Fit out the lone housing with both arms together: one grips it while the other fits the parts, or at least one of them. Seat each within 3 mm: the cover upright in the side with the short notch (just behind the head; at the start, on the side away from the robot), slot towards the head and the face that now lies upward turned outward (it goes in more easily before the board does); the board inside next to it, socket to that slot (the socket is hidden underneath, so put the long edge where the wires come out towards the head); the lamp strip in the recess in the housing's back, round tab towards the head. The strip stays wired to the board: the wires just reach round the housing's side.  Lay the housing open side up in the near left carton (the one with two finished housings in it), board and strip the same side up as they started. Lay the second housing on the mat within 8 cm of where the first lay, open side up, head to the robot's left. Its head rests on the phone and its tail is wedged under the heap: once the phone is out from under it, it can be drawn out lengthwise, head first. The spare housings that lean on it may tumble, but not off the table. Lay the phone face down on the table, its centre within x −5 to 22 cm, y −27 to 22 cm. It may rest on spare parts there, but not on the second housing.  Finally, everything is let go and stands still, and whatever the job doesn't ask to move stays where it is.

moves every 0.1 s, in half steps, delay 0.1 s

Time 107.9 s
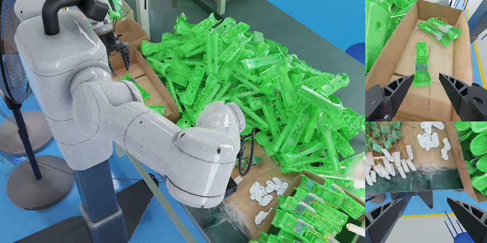C545 R522740420500600501548501412089e509633355 L440761576533584457423498436069e385648561

L543408468515522502508
L543408465515524502511
L543408465515524502507
L529444480509514501500
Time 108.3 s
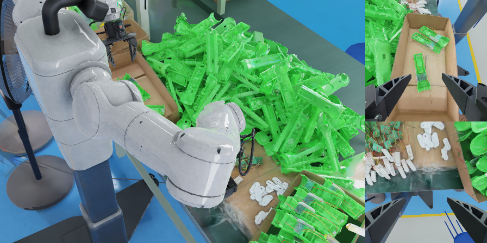C545 R522740420500600501548501412089e509633355 L445744569521590461414498450082e373648557

L516478493
hold
hold
hold
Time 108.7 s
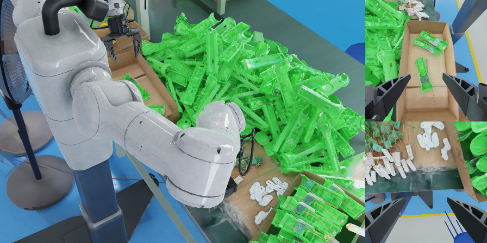C545 R522740420500600501548501412089e509633355 L448739567519591463412500453083e372648556

hold
L502498501e502498501
L511496502504504500500e512490507
L521494504510510504500e525478513
L535490505514518504500e542466519
L544490501518522504500e556458523
L553492495520526505500e568452523
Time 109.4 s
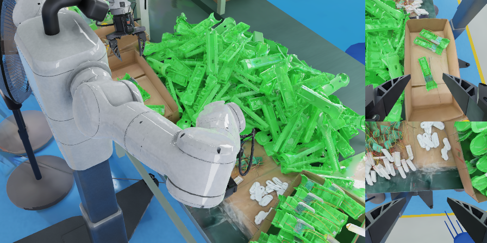C545 R522740420500600501548501412089e509633355 L453738568515594468408501460083e378644559

L564490488522532507500e583446521
L573494477525538506500e597444518
L577500463523542505500e609446511
L578506447523544505500e619448501
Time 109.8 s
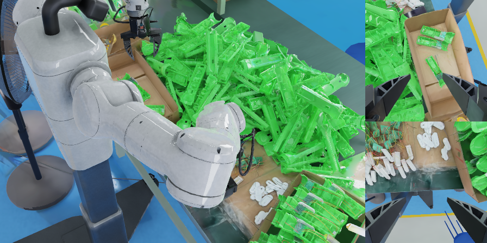C545 R522740420500600501548501412089e509633355 L466736565507598481402503482083e394634562

L579512434523548505500e627452489
L573520416520552505500e633460479
L567528403517552503500e633468467
L558536388514554504500e633476456
